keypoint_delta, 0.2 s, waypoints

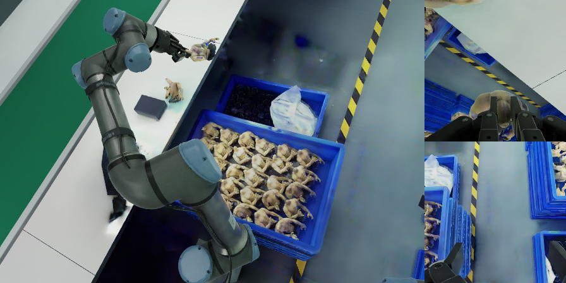R 401 791 146, 18 88 44, 92 0 -39, 88. L -271 837 750, 45 85 25, -38 -8 92, 16. Camera 1803, -18 89 41, 98 20 0

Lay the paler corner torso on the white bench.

L424512546521491488514485519
